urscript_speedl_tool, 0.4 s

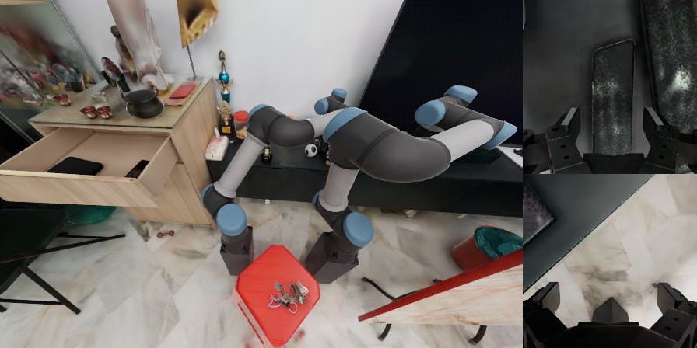R 694 522 609, 1 100 2, 70 1 -72, 85. L 415 656 917, -1 100 -4, 96 0 -28, 56. Camera 1277, 1 73 68, 100 -1 0

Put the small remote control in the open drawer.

speedl(in_tool([0.000, 0.000, 0.000, 0.00, 0.00, 0.00]), a=5) # right
rq_move(0) # right
speedl(in_tool([-0.003, 0.000, 0.000, 0.00, 0.00, 0.00]), a=5) # left
rq_move(87) # left
